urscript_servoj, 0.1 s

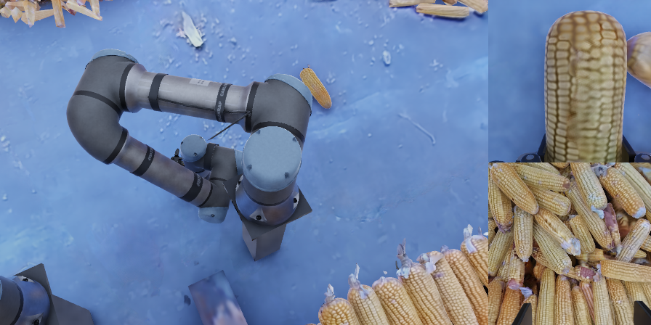R joints -73 -53 -112 -78 82 15, 368 -368 843, 46 -1 -89, 0 -100 1, 87. L joints 140 -184 -133 47 90 -6, -253 210 33, 0 0 -100, -83 56 0, 58. Camera 327 82 1410, -40 20 -90, 44 90 0
servoj([-1.2674, -0.9247, -1.9625, -1.3667, 1.4273, 0.2607]) # right
rq_move(2) # right
servoj([2.4447, -3.2127, -2.3217, 0.8171, 1.5724, -0.1012]) # left
rq_move(87) # left

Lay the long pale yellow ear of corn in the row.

rq_move(0) # right
servoj([2.4127, -2.9836, -2.4710, 0.6913, 1.5988, -0.1342]) # left
rq_move(205) # left
